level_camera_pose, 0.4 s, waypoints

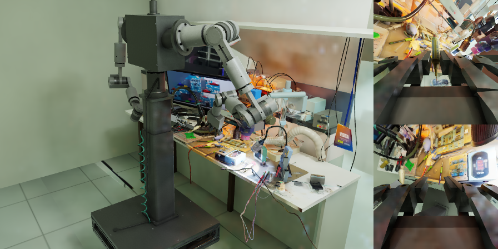R 160 713 1822, 0 76 64, 70 46 -55, 33. L 23 738 1954, 89 43 15, 40 -57 -71, 17. Base. Camera 907, 0 34 94, 100 0 0
R540678705500576564570546445033 L506685738589543515540443429017 B500500500

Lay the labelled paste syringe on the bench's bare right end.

R521680725479561576556572458035 L506685738589543515540443429010
